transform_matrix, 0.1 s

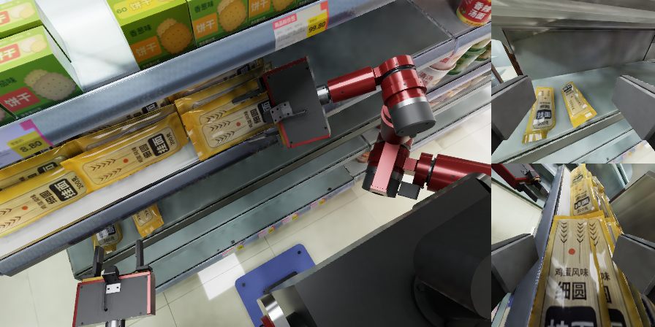R 389 33 671, 37 82 -44, 78 -1 63, 78. L 329 398 482, 94 -33 -10, -33 -94 -4, 78. Camera 103 194 1173, 37 -20 -91, -48 -88 0
right matrix: -0.511 0.777 0.366 0.389 0.571 -0.011 0.821 0.033 0.642 0.629 -0.439 0.671; gripper: 0.078
left matrix: 0.084 -0.333 0.939 0.329 -0.072 -0.942 -0.328 0.398 0.994 -0.040 -0.103 0.482; gripper: 0.078

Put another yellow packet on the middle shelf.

right matrix: -0.492 0.795 0.354 0.394 0.573 -0.010 0.819 0.032 0.655 0.606 -0.451 0.660
left matrix: 0.083 -0.332 0.939 0.330 -0.072 -0.942 -0.327 0.398 0.994 -0.041 -0.102 0.482
